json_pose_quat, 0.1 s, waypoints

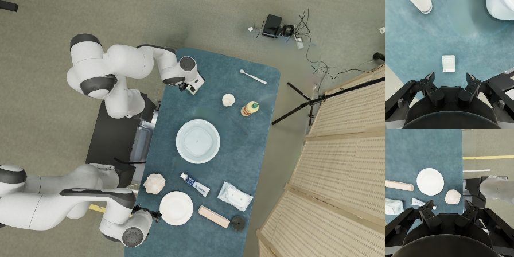R 322 -248 303, -4 0 -100, -100 0 4, 85. L 308 459 117, 2 0 -100, -45 -89 -1, 85. Camera 435 122 1437, -2 7 -100, 95 30 0
{"right": {"position": [0.322, -0.248, 0.303], "rotation": [0.015, 0.707, -0.707, -0.012], "gripper": 0.085}, "left": {"position": [0.308, 0.459, 0.117], "rotation": [0.003, -0.973, 0.232, -0.007], "gripper": 0.085}}

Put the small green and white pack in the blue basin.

{"left": {"position": [0.312, 0.466, 0.082], "rotation": [0.000, -0.977, 0.215, 0.000]}}
